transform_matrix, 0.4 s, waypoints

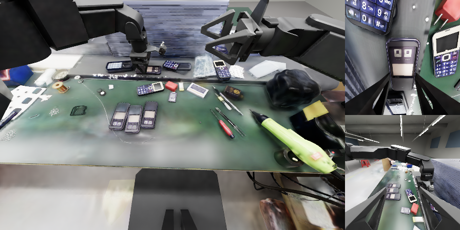R 513 -62 245, 0 100 0, 100 0 1, 76. L 669 154 44, 1 0 -100, -100 5 -1, 53. Base. Camera 219 24 382, 50 0 -87, 0 -100 -1
right matrix: -0.007 1.000 0.001 0.513 0.001 -0.001 1.000 -0.062 1.000 0.007 -0.001 0.245; gripper: 0.076
left matrix: -0.046 -0.999 0.012 0.669 -0.999 0.046 0.001 0.154 -0.001 -0.012 -1.000 0.044; gripper: 0.053
base: 0.000 0.000 0.000

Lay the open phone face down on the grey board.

right matrix: -0.009 1.000 -0.001 0.512 0.000 0.001 1.000 -0.061 1.000 0.009 0.000 0.245
left matrix: -0.031 -0.999 -0.014 0.664 -1.000 0.031 0.003 0.153 -0.002 0.015 -1.000 0.042; gripper: 0.074
